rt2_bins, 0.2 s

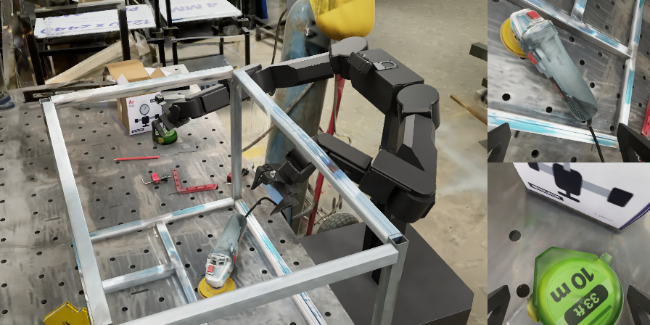R 651 -427 57, 34 -53 -78, -85 -53 -1, 99. L 529 293 217, 60 -15 -78, 28 -88 39, 89. Camera 996 1425 1175, -28 -78 -56, -94 34 0

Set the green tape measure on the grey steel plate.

0 129 127 122 128 129 130 0 128 128 128 128 128 128 26
